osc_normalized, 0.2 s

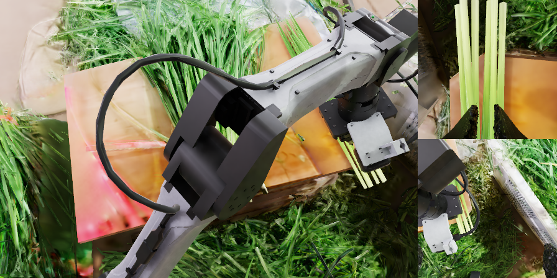R 270 -248 309, 46 2 -89, 3 -100 0, 94. L 309 -157 48, -7 -17 -98, -33 93 -13, 15. Camera -7 16 688, 43 12 -89, 5 -99 -10

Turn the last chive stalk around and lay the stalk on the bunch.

[0.000, 0.000, 0.000, 0.000, 0.000, 0.000, -1.00, -0.018, 0.070, 0.244, -0.068, -0.076, 0.068, 0.67]
